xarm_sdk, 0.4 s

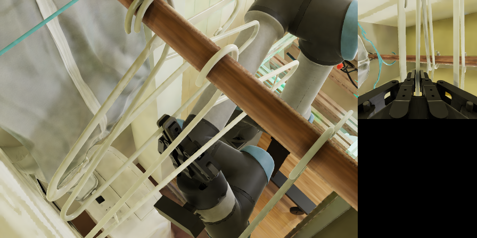R 415 134 835, 6 -51 86, -11 85 52, 7. Camera 581 334 1379, -31 -33 -89, -74 67 0
arm.set_servo_cartesian([414.9, 133.6, 835.2, 31.1, -0.3, 7.2])
arm.set_gripper_position(69)

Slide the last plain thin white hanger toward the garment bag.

arm.set_servo_cartesian([422.9, 65.9, 837.9, 30.1, -0.2, 4.4])
arm.set_gripper_position(2)
